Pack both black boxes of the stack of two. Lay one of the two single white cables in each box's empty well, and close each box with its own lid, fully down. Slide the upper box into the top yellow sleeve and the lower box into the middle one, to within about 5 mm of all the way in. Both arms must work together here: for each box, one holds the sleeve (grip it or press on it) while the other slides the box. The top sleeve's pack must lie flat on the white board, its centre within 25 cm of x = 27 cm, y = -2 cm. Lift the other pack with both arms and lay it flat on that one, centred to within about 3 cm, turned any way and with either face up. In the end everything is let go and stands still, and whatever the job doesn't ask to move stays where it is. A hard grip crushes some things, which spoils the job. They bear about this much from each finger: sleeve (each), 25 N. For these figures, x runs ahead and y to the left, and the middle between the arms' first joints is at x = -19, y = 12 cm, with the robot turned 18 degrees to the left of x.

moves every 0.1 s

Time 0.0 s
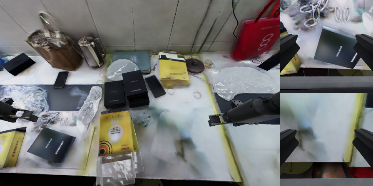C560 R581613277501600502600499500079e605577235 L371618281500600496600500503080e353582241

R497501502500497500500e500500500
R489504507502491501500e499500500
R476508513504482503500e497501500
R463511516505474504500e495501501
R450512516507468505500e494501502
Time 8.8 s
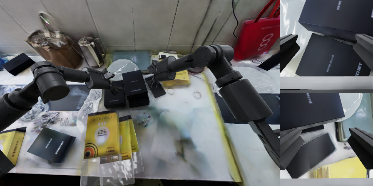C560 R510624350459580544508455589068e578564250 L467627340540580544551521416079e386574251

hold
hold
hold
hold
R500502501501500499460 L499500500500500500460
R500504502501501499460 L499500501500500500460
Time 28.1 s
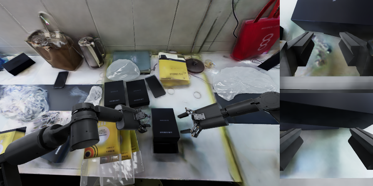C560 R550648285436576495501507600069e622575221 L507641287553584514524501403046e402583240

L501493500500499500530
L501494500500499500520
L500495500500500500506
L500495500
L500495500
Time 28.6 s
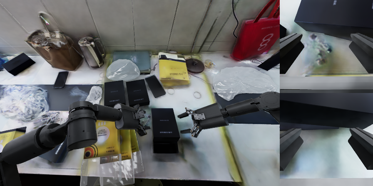C560 R550648285436576495501507600069e622575221 L507639287552584514525501403070e402583241

L501496500
L501496500
L500496500
L500497500
L500498500
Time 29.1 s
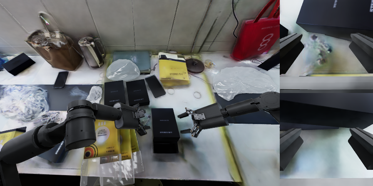C560 R550648285436576495501507600069e622575221 L507637288552584514525501403070e403582241

L500498500
L500497501
L500497500
L500498500
L501498500
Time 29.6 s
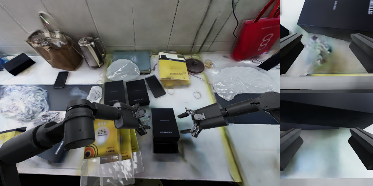C560 R550648285436576495501507600069e622575221 L507636288552584514525501403070e403582241

L500497500
L500497500
L500498500
L500498500
L500498500
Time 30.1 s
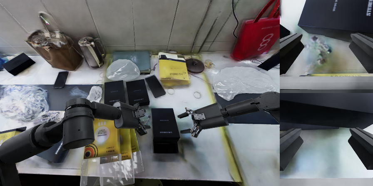C560 R550648285436576495501507600069e622575221 L507635288552584514525501403070e403580242

hold
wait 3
L493499509501500502500e498495505
L473495532501501506500e495480518
L451485554500502510500e491461531
L440468563499502510500e488446537
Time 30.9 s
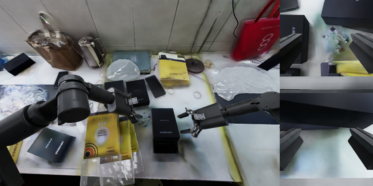C560 R550648285436576495501507600069e622575221 L494629303545589513522503403070e401570250

L444453557498502506500e487441533
L456450543498501503500e489447525
L474462525498501501500e494464514
L491483509e498485505
L499496502
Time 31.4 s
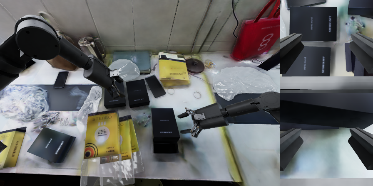C560 R550648285436576495501507600069e622575221 L478613319541591510521502402070e397551260

hold
hold
hold
L493503500e493506500
L473511501500500502500e481513500
L448521500500500505500e465520500
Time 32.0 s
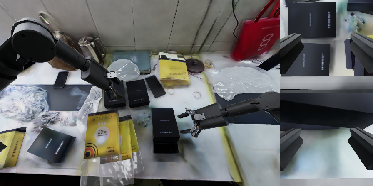C560 R550648285436576495501507600069e622575221 L472615319539591510520502402070e392554259

L424531497500500509500e450525497
L408537488499502511500e440527492
L397540477498503513500e433527486
L394538466498504515500e431524480
L396534457497505516500e433519475
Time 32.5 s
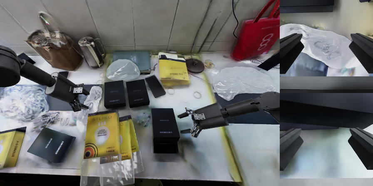C560 R550648285436576495501507600069e622575221 L422633309518598508514505401070e361566254

L404527453496506515500e440512473
L419519454495506513500e449506474
L439512462496504510500e462502479
L464507476498503506500e477501487
L487503490e491500495
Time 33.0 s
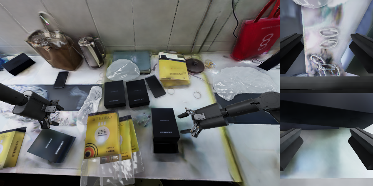C560 R550648285436576495501507600069e622575221 L389641292500600502506502400070e340569244

L498501498
hold
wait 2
L500505500
L500510499
L500511499
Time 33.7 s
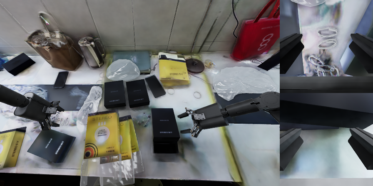C560 R550648285436576495501507600069e622575221 L389643291500600501505501400070e339570244

L500510499500501500500
L501509499e505510496
L501508500e506511496
L501507500
L500506499500501500505
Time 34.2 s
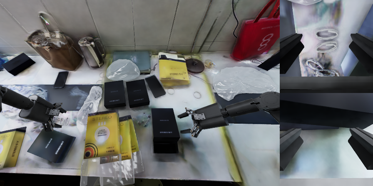C560 R550648285436576495501507600069e622575221 L389648291500600501504501400070e340574242

L500505499500501500505
L500505500
L500505500
L500505500
L500504500e504507497
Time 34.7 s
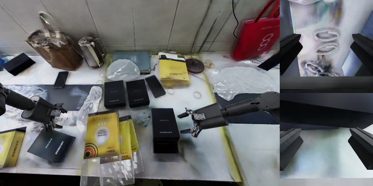C560 R550648285436576495501507600069e622575221 L389650291500600501504501400073e341575241

L500504500e505507497
L500504499
L500503500
L500503500
L500502500
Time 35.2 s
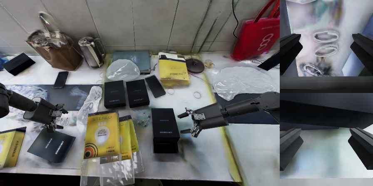C560 R550648285436576495501507600069e622575221 L389652291500600501504501400073e342577240

L500502500
L500503500
L500503500500501500500
L500502500
L500502500
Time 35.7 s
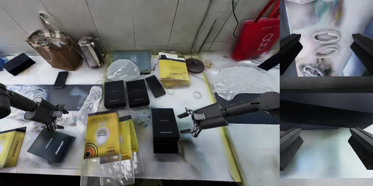C560 R550648285436576495501507600069e622575221 L389653291500600501503501400073e342577240

L500502500
L500503500
L500503500
hold
hold
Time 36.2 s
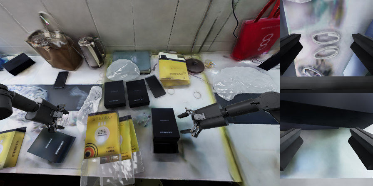C560 R550648285436576495501507600069e622575221 L389654291500600501503501400073e342578240

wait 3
L499503501
L499506502
L499506501
L500504500
L500503500
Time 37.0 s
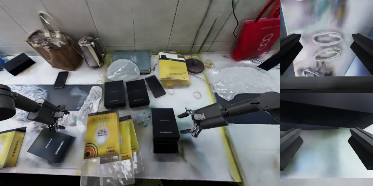C560 R550648285436576495501507600069e622575221 L388656291500600501503501400073e342578239

L500504500
L500502500500500500495
L500500500500500500495
L500500500500500500495
L500500500500500500492
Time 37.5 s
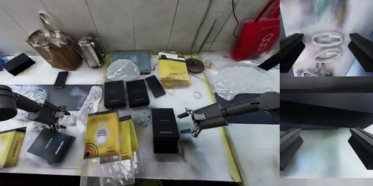C560 R550648285436576495501507600069e622575221 L388657291500600501503501400066e342578239

L500500500500500500492
L500500500500500500492
L500500500500500500492
L500500500500500500492
L500500500500500500492
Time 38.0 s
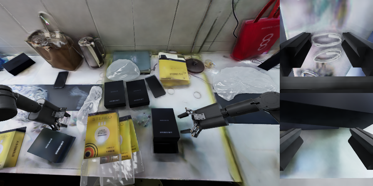C560 R550648285436576495501507600069e622575221 L388657291500600501503501400049e342578239

L500500500500500500492
L500500500500500500495
L500500500500500500495
L500500500500500500506
hold
L500494500
L500488500
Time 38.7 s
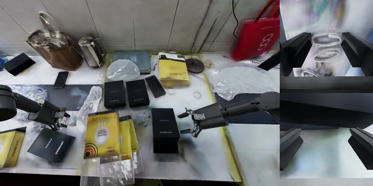C560 R550648285436576495501507600069e622575221 L389656291500600501502501400048e342578239

L500486500
L500485500
L500486500
L500492500
L500492500
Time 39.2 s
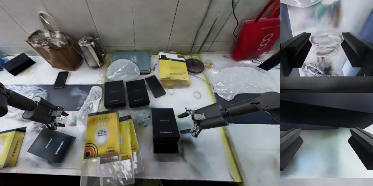C560 R550648285436576495501507600069e622575221 L390650290500600501501501400048e342576241

L500488500
L500485501
L500485500
L500486500
L500492500
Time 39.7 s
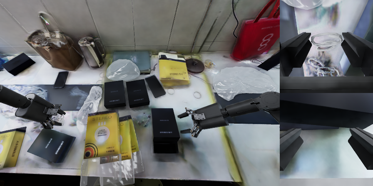C560 R550648285436576495501507600069e622575221 L390643290500600501501501400048e342574243

L500498500
L500500500
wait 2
L523479509502506497500e511495510
L573431523509521490500e536482530
L606393525514532486500e554469542
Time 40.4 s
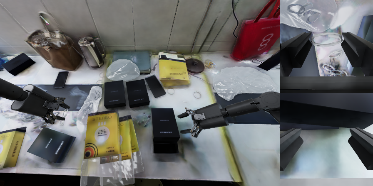C560 R550648285436576495501507600069e622575221 L408625296509599508483509402048e349570249

L585408513513527490500e546469533
L537458503506512496500e521484514
L506492500
hold
hold
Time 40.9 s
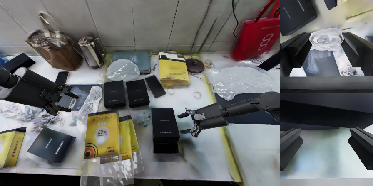C560 R550648285436576495501507600069e622575221 L424607298518597514467519407048e362563256

hold
L516500496502506499500e508504500
L559499484506519495500e531514500
L607492466510533489500e557523497
L634477447514541484500e574525491
L634460436517540482500e578520485
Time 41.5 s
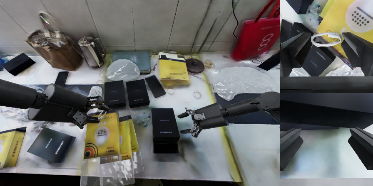C560 R550648285436576495501507600069e622575221 L468601280542590515432542439048e382570254

L611452438516533482500e568512483
L569462457510520487500e543506487
L527483482503507494500e518502494
L505497497
hold
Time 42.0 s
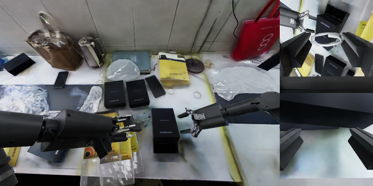C560 R550648285436576495501507600069e622575221 L493588265559580512428558463048e400574248

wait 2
L504502500500501500500e501501499
L513511499501504499500e502506495
L524521497501507497500e502513490
L533531495501509496500e504518485
L539540495501511495500e506521481
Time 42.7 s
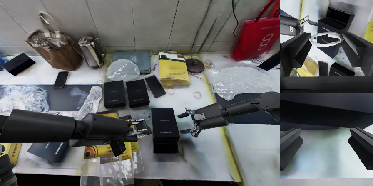C560 R550648285436576495501507600069e622575221 L504599264563577507427562473048e401579244

L542546493503512495500e506523478
L540549491504511495500e506523476
L537549489505511494500e505522476
L532547488506510495500e505520476
L526542488506508496500e505516479
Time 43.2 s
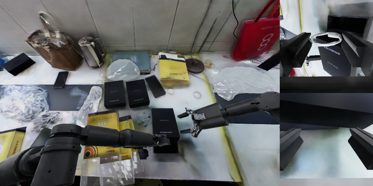C560 R550648285436576495501507600069e622575221 L523624259571571500429571495048e403590233

L519532489504506497500e503511484
L511519493502503498500e502506491
L504507498e501503496
hold
hold
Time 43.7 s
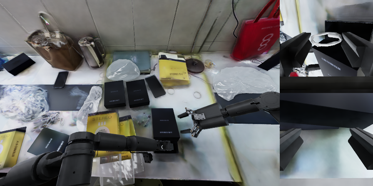C560 R550648285436576495501507600069e622575221 L527631257572569499431572500048e404593228

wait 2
L502506499500500500490
L504511499
L505513499
L505513499
L505514499
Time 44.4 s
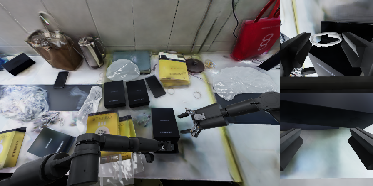C560 R550648285436576495501507600069e622575221 L529637257572569500431572500048e405593227

L504514499e507504490
L504512499e507504489
L504512499
L504513500
L503514500
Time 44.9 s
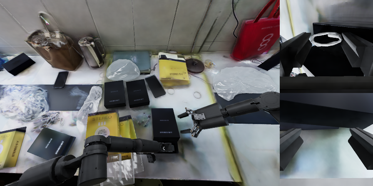C560 R550648285436576495501507600069e622575221 L531644256572569499431572501048e407595224

L504513499
L503508500
L503501500500500500514
L504496500500500500513
L502497500500500500510
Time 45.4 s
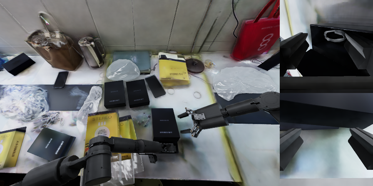C560 R550648285436576495501507600069e622575221 L533646256573569499431573501058e408594223

hold
hold
hold
L498494500
L496489500
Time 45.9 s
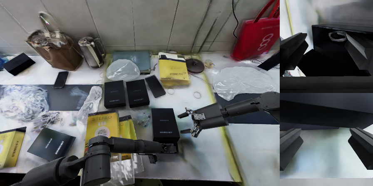C560 R550648285436576495501507600069e622575221 L533644255573569499431573501059e408594223

L496487500
L496486500
L497490500
L498490501500500500460
L498488500500500500460
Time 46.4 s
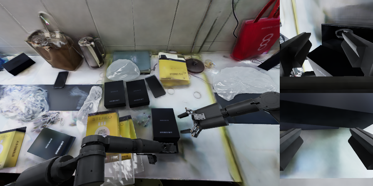C560 R550648285436576495501507600069e622575221 L531637255573568499432573501038e408594224

L499486500500500500460
L499486500500500500473
L499490501500500500493
L500496500
hold
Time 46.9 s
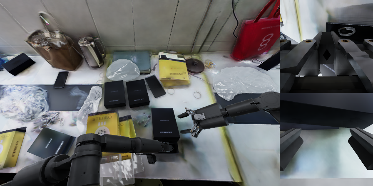C560 R550648285436576495501507600069e622575221 L530633256573569499431573501000e408592227

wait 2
L501485502e499494509
L502452504e499479528
L500431502e498468540
L498444497e497472532
L498477497e498487514
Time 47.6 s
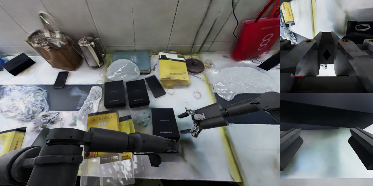C560 R550648285436576495501507600069e622575221 L531609256573568500432573501000e408582238

L499497500
hold
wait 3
Le500500500
L499501502498497500500e499500500
L497504505495494501500e499500501
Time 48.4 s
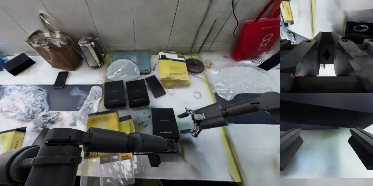C560 R550648285436576495501507600069e622575221 L531610256573569500431573497000e408582239

L495506508493492502500e499499501
L494507509491489502500e498499502
L493509511489486502500e497500502
L492510513488485502500e496500502
L491511514486483502500e496499503
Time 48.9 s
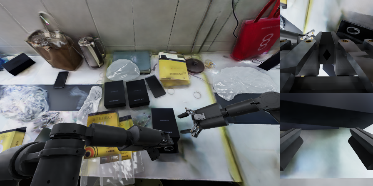C560 R550648285436576495501507600069e622575221 L527615261569572502433566466000e407582240

L489512516485481502500e496499503
L488512517485480502500e496499503
L488512517485479502500e496499503
L487513518485478502500e496498503
L486513518485478502500e496498503
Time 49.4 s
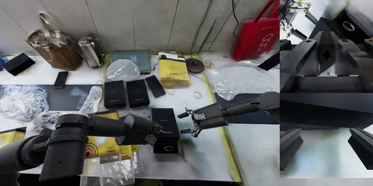C560 R550648285436576495501507600069e622575221 L521621270564576507453546425000e404581241

L486512518485477502500e496498503
L486512518485477501500e496498503
L485512518486478501500e495499503
L485511517486478501500e495498503
L487509515487479500500e496498503
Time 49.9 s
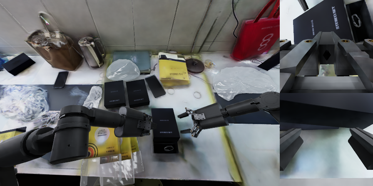C560 R550648285436576495501507600069e622575221 L514627279559580511490521403000e402580243

L487509514489481500500e496499502
L488509513490482500500e496499502
L490507511491484500500e497498502
L491506509493487500500e498498502
L492504508494489500500e498499501
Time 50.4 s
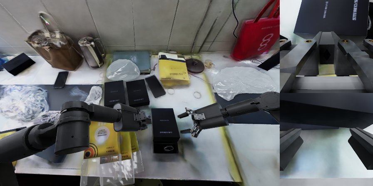C560 R550648285436576495501507600069e622575221 L509631284555583513519503402000e401580244

L494503506496492500500e499499501
L497502504498496500500e500499501
L499501502e500500500
hold
hold
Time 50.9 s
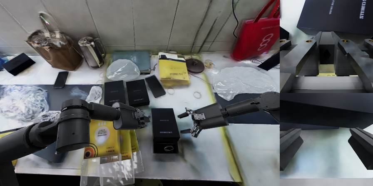C560 R550648285436576495501507600069e622575221 L507632286553583514525501403000e400580244

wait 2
L500506500
L499512500
L500514500
L500515499e504509490
L500515499e505510489
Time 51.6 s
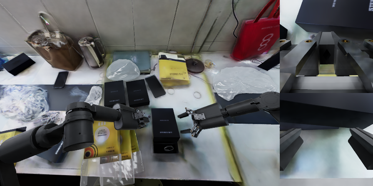C560 R550648285436576495501507600069e622575221 L506638287553583515525501403000e400582242

L500515499
R500500499 L501514500
L500513500
R496501500 L503507500
R493500500 L507502500
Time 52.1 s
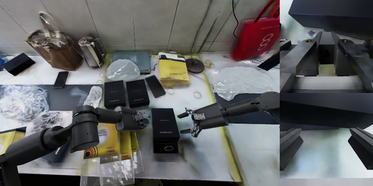C560 R549647285435576495501507600069e622575222 L507644287553584515526500403000e401584240

R491500499 L509499500e512499496
R491500500 L509499500e512499496
R491500500 L510500500
R491500499 L509500500
R495495496502500500500 L505495496
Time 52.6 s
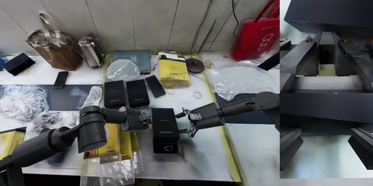C560 R546647285436577496501506600069e621576222 L510645287552584515525501403000e406583238

R498490493504500500500 L502490492
R499489491504499501500 L502488491
R499493494503499501500 L502491495
R499496492503500500500 L502495492
R499496488503500500500 L502496488
